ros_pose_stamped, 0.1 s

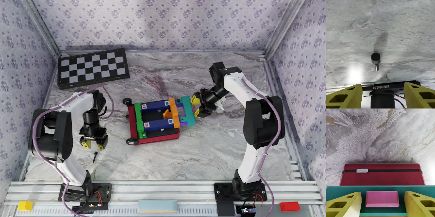R 325 -141 99, -10 56 -83, -99 -16 1, 45. L 169 278 57, -45 5 -89, -15 -99 2, 41. Camera -170 -2 953, 50 0 -86, 0 -100 0
right_pose: {position: {x: 0.3246, y: -0.1407, z: 0.0988}, orientation: {x: -0.727, y: 0.620, z: 0.227, w: 0.189}}
right_gripper: {position: 0.0449}
left_pose: {position: {x: 0.1688, y: 0.2784, z: 0.0567}, orientation: {x: -0.969, y: 0.073, z: 0.235, w: 0.009}}
left_gripper: {position: 0.0414}

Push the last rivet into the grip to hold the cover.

right_pose: {position: {x: 0.3246, y: -0.1408, z: 0.0987}, orientation: {x: -0.727, y: 0.620, z: 0.227, w: 0.189}}
right_gripper: {position: 0.0450}
left_pose: {position: {x: 0.1781, y: 0.2830, z: 0.0581}, orientation: {x: -0.975, y: 0.080, z: 0.209, w: 0.017}}
left_gripper: {position: 0.0423}
